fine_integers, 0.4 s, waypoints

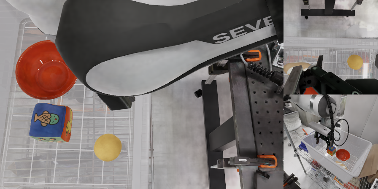R 587 24 291, -28 4 -96, -4 100 6, 88. Camera 563 209 796, 0 -29 -96, -100 -2 0
58706,2434,29103,763,-28554,-751,8836

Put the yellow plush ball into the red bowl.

66236,4092,18996,936,-27760,-1690,8837
